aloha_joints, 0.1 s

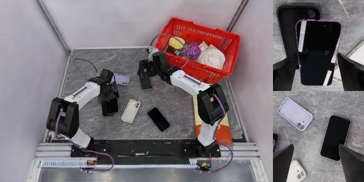R joints 31 107 80 -8 -6 16, 429 -6 160, 64 53 -56, 44 -85 -29, 82. L joints -19 91 58 -38 -6 -32, 293 202 63, 32 -2 -95, 23 -97 9, 71. Camera -155 11 968, 49 3 -87, 1 -100 -3
[-0.335, 1.588, 1.004, -0.669, -0.097, -0.554, 0.86, 0.546, 1.866, 1.403, -0.143, -0.100, 0.279, 0.99]

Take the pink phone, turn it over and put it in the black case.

[-0.336, 1.590, 0.976, -0.607, -0.167, -0.556, 0.73, 0.551, 1.879, 1.415, -0.138, -0.099, 0.279, 1.00]
